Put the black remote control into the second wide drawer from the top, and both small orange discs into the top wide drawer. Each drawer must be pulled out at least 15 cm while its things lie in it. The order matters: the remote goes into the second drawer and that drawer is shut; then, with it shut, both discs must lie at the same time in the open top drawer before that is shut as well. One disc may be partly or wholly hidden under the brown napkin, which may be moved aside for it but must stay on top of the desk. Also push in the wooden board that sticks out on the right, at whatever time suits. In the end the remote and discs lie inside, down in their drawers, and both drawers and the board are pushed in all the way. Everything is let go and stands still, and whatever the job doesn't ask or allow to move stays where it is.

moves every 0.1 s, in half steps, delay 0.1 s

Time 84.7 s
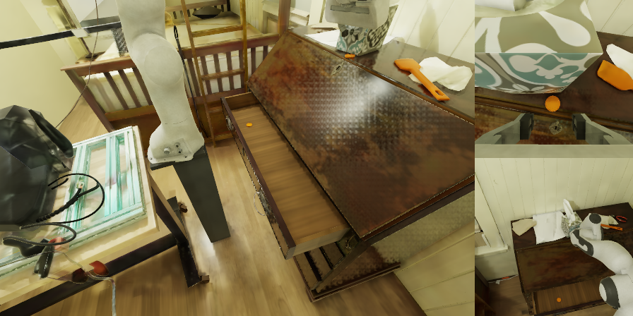C546 R593553434530595511542497409046e469466406

R497500505503494506500
R498502503
R500502504
R501504503
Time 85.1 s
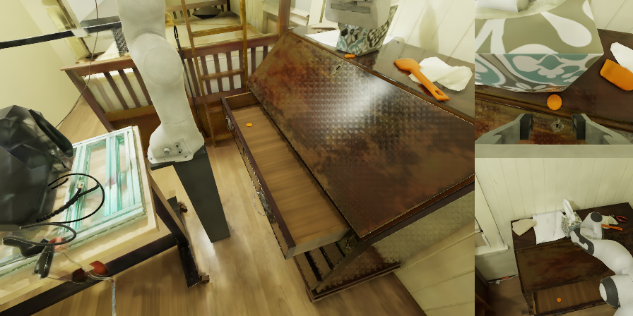C546 R592553434527595514545500411046e469466406

hold
hold
hold
hold
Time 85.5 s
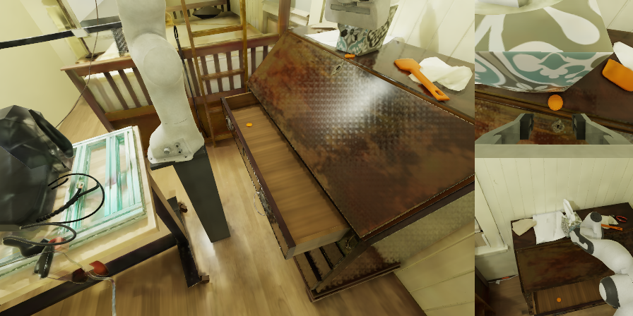C546 R593554434527595513545500411046e470466406

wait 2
R510516503504500493500
R519532507506500485500
R529552510510500478500
R532568509511500474500
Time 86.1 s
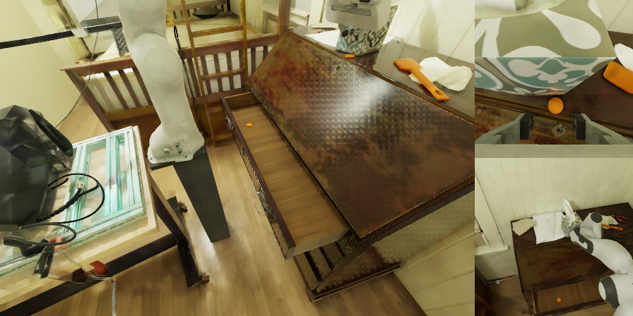C546 R595555436531594517545501411046e472467407

R523568504507502481500
R512560500501502487500
R502542497501502491500
R498528496500500493500
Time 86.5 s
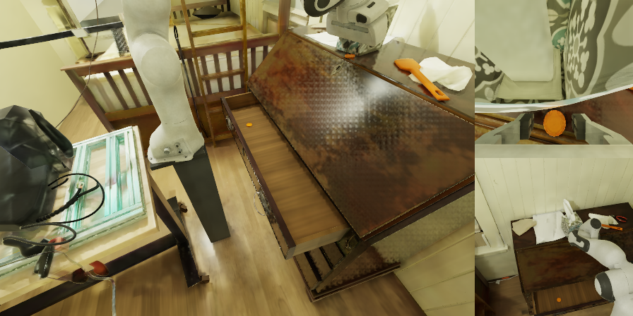C546 R599565437536591519545501411046e477470409

R493518496500500493500
R491514495499500495500
R490514494
R489514496
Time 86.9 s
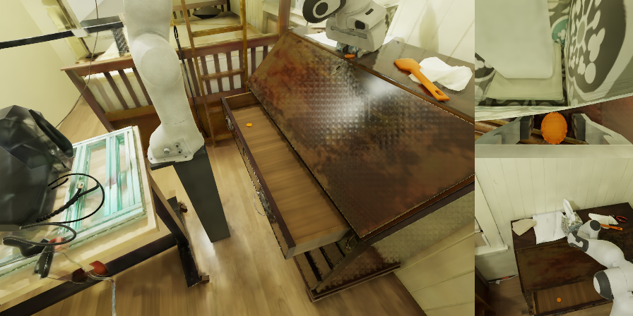C546 R599568437537591520545501411046e478471410

R490512494
R491508495
R491506495499502495500
R491504495499502495500
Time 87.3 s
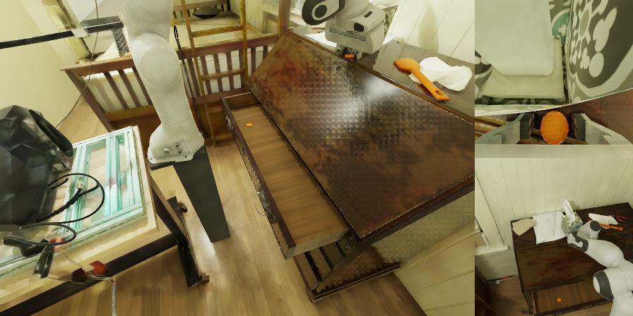C546 R598569437537591520545501411046e479471410

R491504495
R491504495
R490502497
R490502497
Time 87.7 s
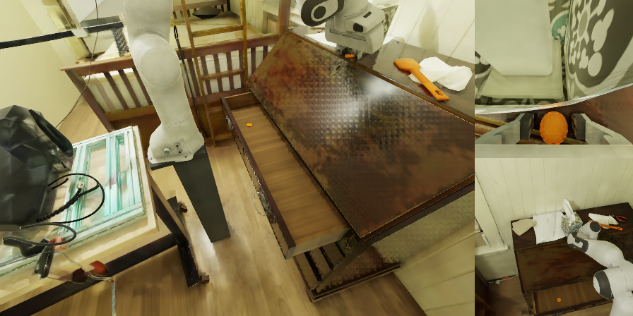C546 R599569436539590519545500411046e478471410

R490502497
R490502497
R490502497
R492502498
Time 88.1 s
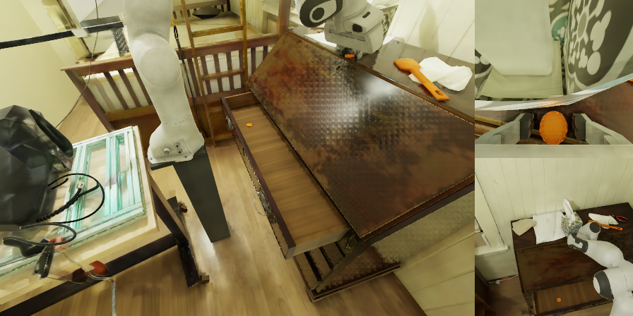C546 R598569436540590519545499410046e478471410

R492502498
R494502499
R496502500
R496502500
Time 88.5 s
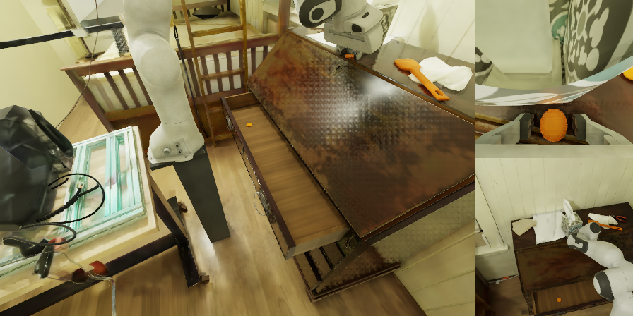C546 R598569436540590519544499410046e478471410

R497502501
R497502501
R497502501
R497502501
R497502501
R497502501
R497502501
R497502501
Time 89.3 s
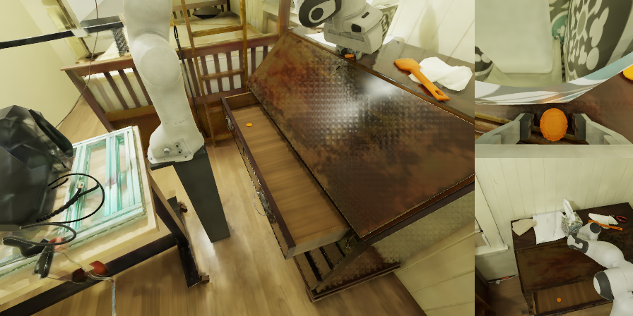C546 R598569436540590519544499410046e478471410

R499500502
R502498501
R503498502
R503498502
R505498503
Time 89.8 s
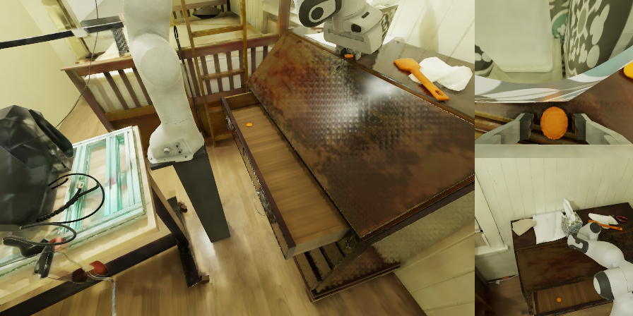C546 R597569436539590519544500410046e478471410

R505498503
R505498503500498500495
R505498503500498500495
R505498503500500500493
R507498504501498498493
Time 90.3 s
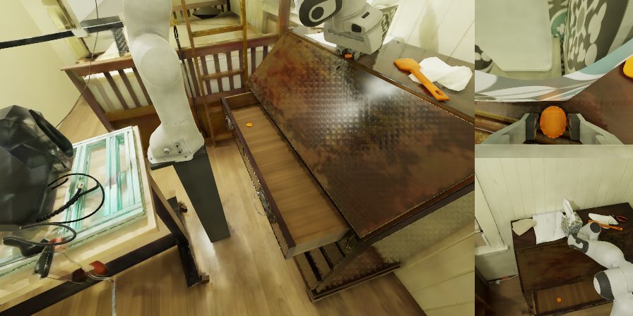C546 R597569436538590519545500411039e477471410

R508498502499500497493
R508498502501500498493
R507498504501500498495
R507498504499500497495
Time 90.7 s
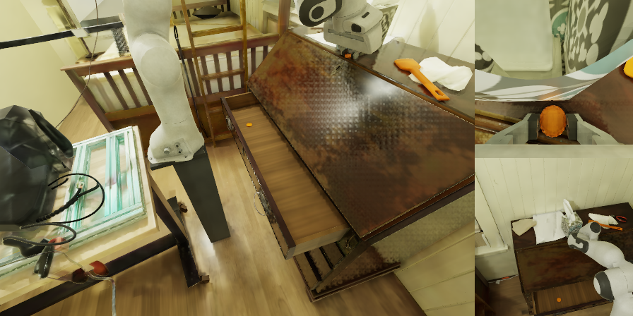C546 R597569436538590519545500410030e477470410

R508498502499500497506
R508498502
R507498500
R508498498
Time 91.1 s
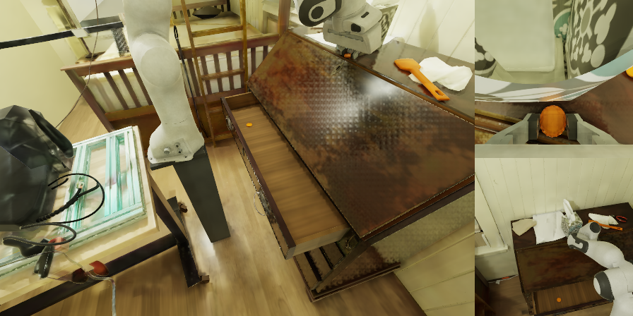C546 R597569437538590519545500411030e477471410

R508498498
R508498498
R508498498
R508498498
R505498499
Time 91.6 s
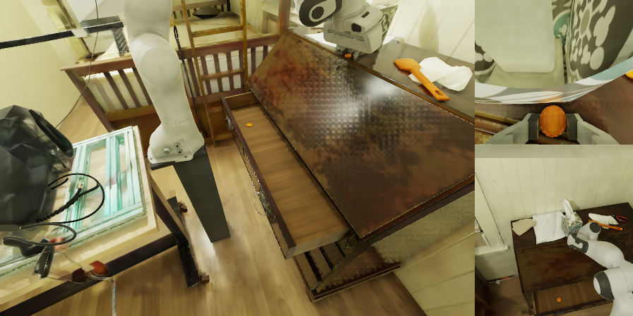C546 R597569436539590519545500411030e478471410

hold
hold
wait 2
R490476497
R483452493
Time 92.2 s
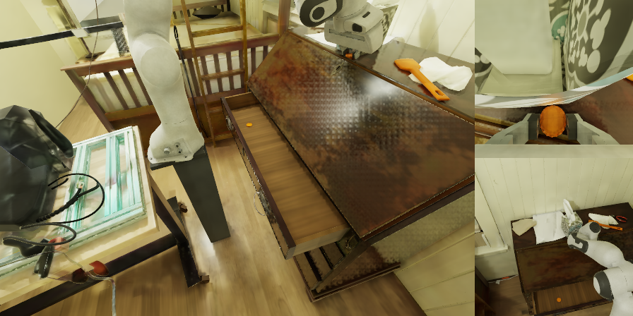C546 R598569436539590519544499410030e477470410

R472428472
R463408453
R455414411502504508500
R446428378501506510500
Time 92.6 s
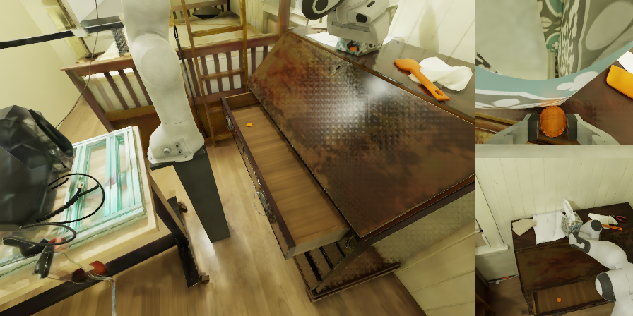C546 R599561433541589518544497410030e475469408

R442448345502508513500
R439466332499508513500
R429500337504506514500
R421528349506504513500
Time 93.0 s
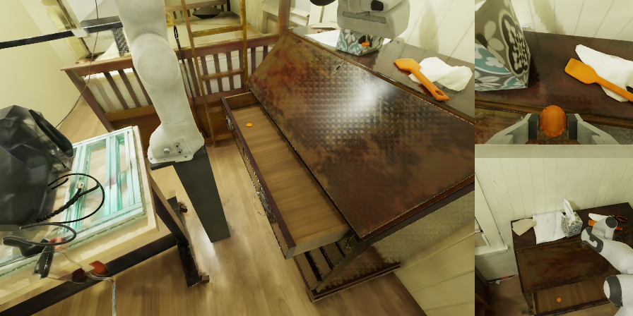C546 R596553407539591513536498407030e468465400

R418554387510502511500
R422568419513500510500
R427572450515498506500
R433574463514498504500
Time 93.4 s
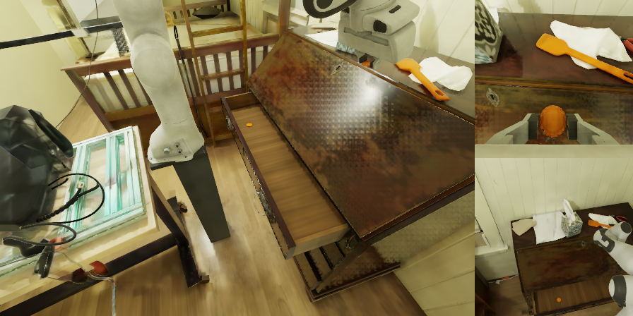C546 R587562390535593515533503406030e466464396

R430590461515500502500
R424608451515502502500
R409626446512504503500
R397636446512504503500
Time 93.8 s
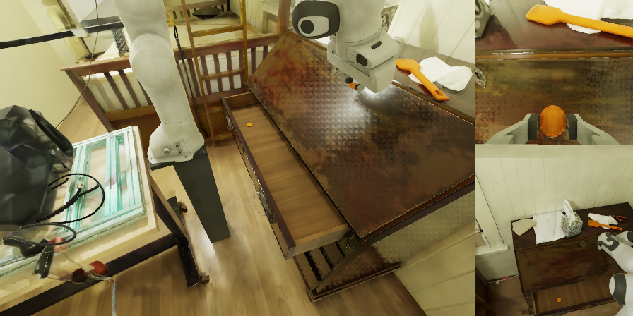C546 R580574384533592520531510405030e468465396

R384636457508504502500
R375632468506502501500
R366624479503502502500
R361620488
